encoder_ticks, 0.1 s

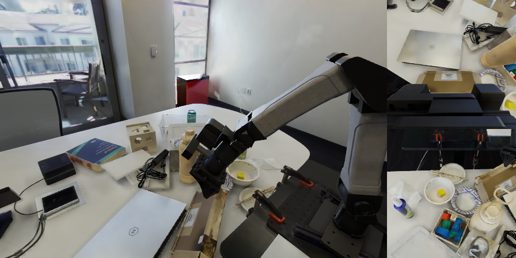R joints 30 104 58 -15 0 1, 326 190 183, 43 24 -87, 49 -87 0, 35. Camera 45 524 637, 65 -60 -47, -67 -74 3
2393,3229,2706,1881,2051,2056,35

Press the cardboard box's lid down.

2390,3232,2701,1884,2043,2050,36
